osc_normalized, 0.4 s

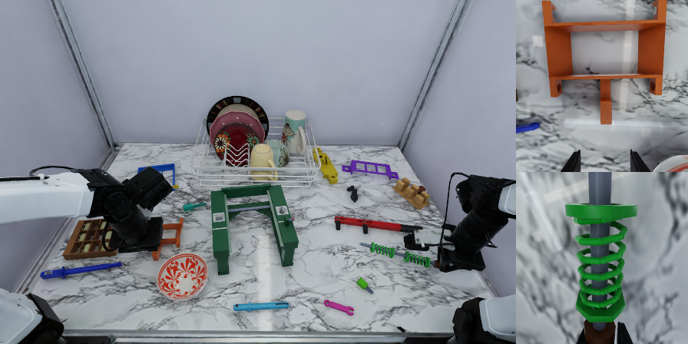R 185 -448 52, 3 2 -100, 95 -30 2, 18. L 217 265 77, 26 2 -97, 7 -100 -1, 38. Camera -186 11 652, 77 -1 -64, 0 -100 2

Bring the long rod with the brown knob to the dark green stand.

[-0.154, 0.325, 0.112, -0.025, -0.061, 0.213, 1.00, 0.000, 0.000, 0.000, 0.000, 0.000, 0.000, 0.20]
